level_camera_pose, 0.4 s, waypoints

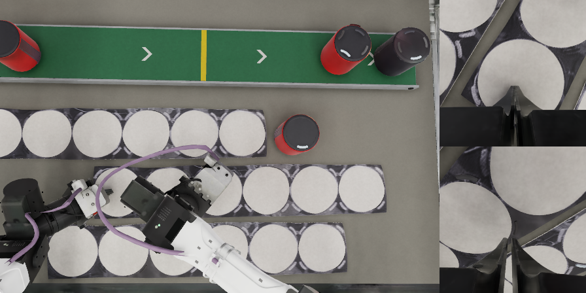R -48 840 -51, 18 96 21, 77 0 -64, 7. L -220 857 -19, 71 56 42, 51 0 -86, 0. Camera 878, 3 99 10, 100 -3 0
R488710237518596521577500436007 L445714245571556542551500414000

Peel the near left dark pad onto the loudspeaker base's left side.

R490712238523594524573500432006 L445716245570558541551499414000
